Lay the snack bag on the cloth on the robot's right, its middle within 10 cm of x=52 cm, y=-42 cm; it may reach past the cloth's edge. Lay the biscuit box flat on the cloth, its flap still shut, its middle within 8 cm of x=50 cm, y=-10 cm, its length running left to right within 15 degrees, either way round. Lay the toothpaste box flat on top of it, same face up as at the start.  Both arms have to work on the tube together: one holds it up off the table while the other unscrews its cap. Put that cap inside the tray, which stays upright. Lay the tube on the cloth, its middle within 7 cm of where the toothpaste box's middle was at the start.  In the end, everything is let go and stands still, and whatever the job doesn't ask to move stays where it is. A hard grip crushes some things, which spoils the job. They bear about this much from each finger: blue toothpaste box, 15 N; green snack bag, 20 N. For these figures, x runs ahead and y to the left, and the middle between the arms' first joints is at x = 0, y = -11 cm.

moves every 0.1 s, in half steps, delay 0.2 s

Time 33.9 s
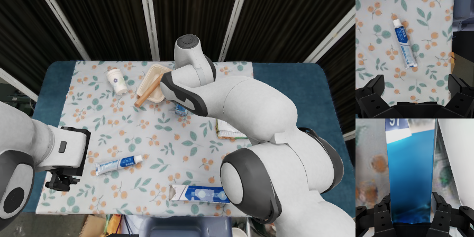C568 R504708361500600500598500478049e543593260 L431638272500600500495500400085e426552154

R500430500
R500416498
R500428498
R500442498
R498474500
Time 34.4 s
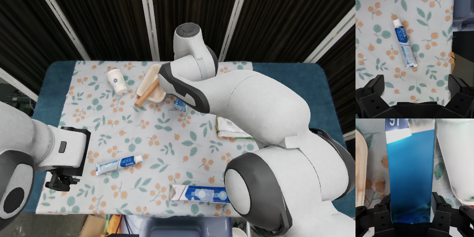C568 R504694362501600500598499478049e543588258 L431638272500600500495500400085e426552154

R498492500
hold
hold
hold
hold
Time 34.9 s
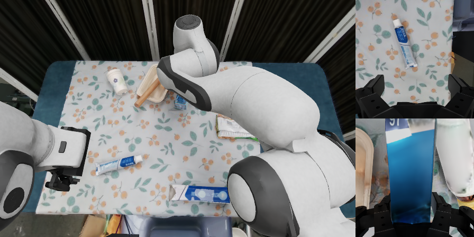C568 R504689361501600500598499478049e544584256 L431638272500600500495500400085e426552154

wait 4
R492502476500520500490
R483502451500540500490
R472504420500560500490
R467502408500572498490
R471506404502576498490
R471506406502576498490
